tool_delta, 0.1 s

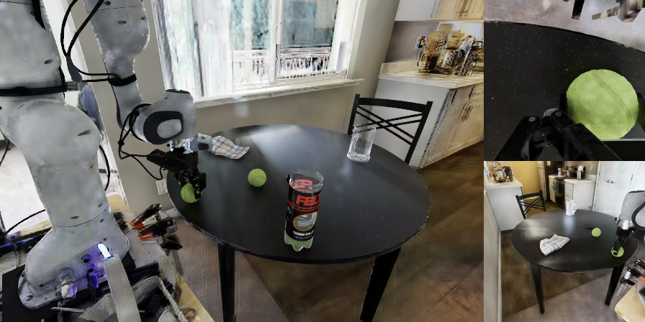R -179 471 664, 0 100 0, -80 0 61, 66. Camera 503, -1 47 88, 100 1 0

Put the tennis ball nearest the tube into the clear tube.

R502499498500501501461
